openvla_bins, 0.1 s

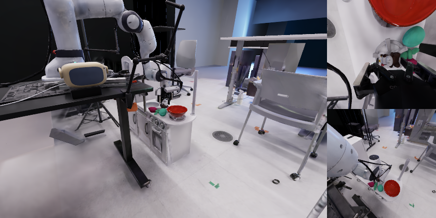R 13 -32 1276, 0 92 39, -80 23 -55, 79. Camera 526, 0 -92 -40

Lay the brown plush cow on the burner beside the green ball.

128 116 122 128 128 128 255
